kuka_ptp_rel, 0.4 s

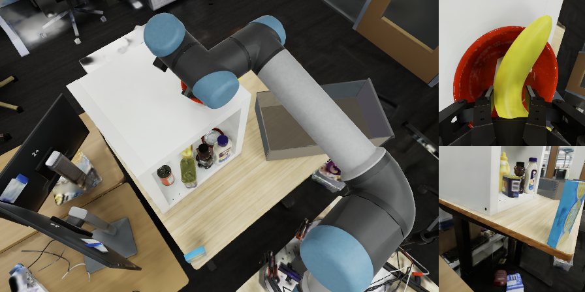R joints -178 -76 60 -80 -114 -15, 604 52 479, 11 -41 -90, 24 -87 43, 40. Camera 191 358 1106, 34 -29 -89, -64 -76 0

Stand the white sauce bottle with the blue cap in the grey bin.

PTP_REL {A1 -0.11, A2 0.13, A3 -0.28, A4 0.31, A5 0.31, A6 0.03}
GRIP(55.7)
